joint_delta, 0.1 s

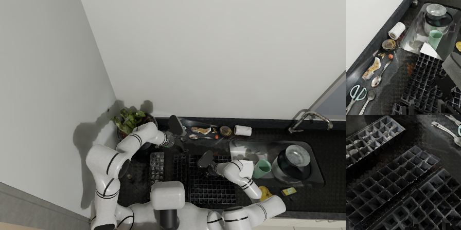R joints 16 87 -106 -114 -124 -80 171, 313 -168 104, 26 32 -91, 79 -61 1, 43. L joints -152 -64 51 -95 136 38 -106, 355 -55 339, 25 -49 -84, -91 -42 -2, 45. Camera -91 -10 1283, 56 2 -83, 3 -100 0

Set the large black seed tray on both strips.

R457502520472473492535499 L547468452490483456553499
